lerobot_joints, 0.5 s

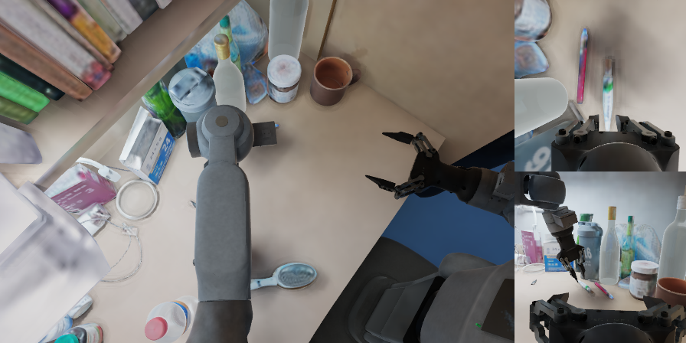R joints -124 79 35 135 9 7 -4, 306 -206 147, 96 16 -23, 16 -99 -1, 103. L joints -8 -79 50 -64 24 6 66, 602 -81 31, 24 -23 -94, -64 70 -33, 24. Camera 367 127 800, 17 -24 -96, -82 -57 -1
{"right_j1.pos": -123.5, "right_j2.pos": 78.7, "right_j3.pos": 34.5, "right_j4.pos": 134.6, "right_j5.pos": 9.2, "right_j6.pos": 7.3, "right_j7.pos": -3.8, "right_grip.pos": 100, "left_j1.pos": -8.1, "left_j2.pos": -79.0, "left_j3.pos": 50.4, "left_j4.pos": -64.2, "left_j5.pos": 23.5, "left_j6.pos": 6.2, "left_j7.pos": 65.6, "left_grip.pos": 24}

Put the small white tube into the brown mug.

{"right_j1.pos": -123.5, "right_j2.pos": 78.7, "right_j3.pos": 34.5, "right_j4.pos": 134.6, "right_j5.pos": 9.2, "right_j6.pos": 7.3, "right_j7.pos": -3.8, "right_grip.pos": 100, "left_j1.pos": -7.6, "left_j2.pos": -79.8, "left_j3.pos": 50.7, "left_j4.pos": -61.7, "left_j5.pos": 23.8, "left_j6.pos": 4.6, "left_j7.pos": 64.4, "left_grip.pos": 24}
